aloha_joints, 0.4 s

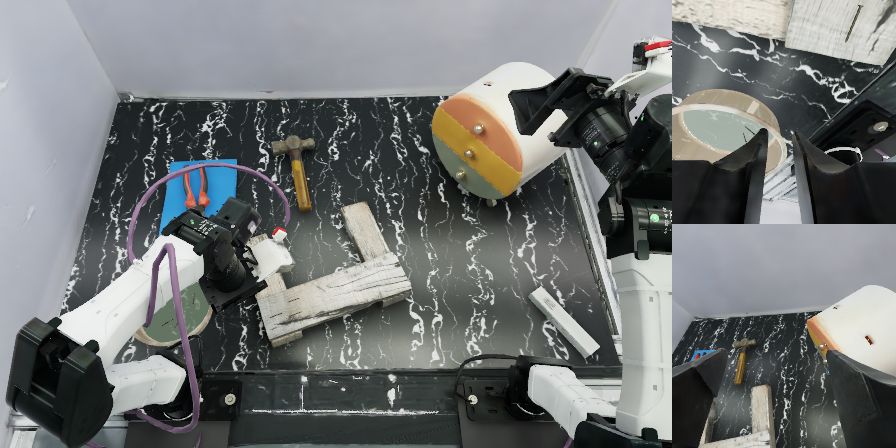R joints -5 59 77 -22 -19 20, 329 -260 441, 97 25 -5, 21 -92 -34, 91. L joints -28 69 49 -65 3 32, 155 232 97, 7 -9 -99, -86 -51 -1, 22. Camera -172 33 944, 50 0 -86, 1 -100 0
[-0.490, 1.207, 0.862, -1.132, 0.052, 0.561, 0.24, -0.079, 1.031, 1.344, -0.381, -0.326, 0.356, 0.99]

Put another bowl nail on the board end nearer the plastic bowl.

[0.264, 1.136, 0.768, -1.184, 0.098, 1.291, 0.24, -0.079, 1.031, 1.344, -0.381, -0.326, 0.356, 0.99]
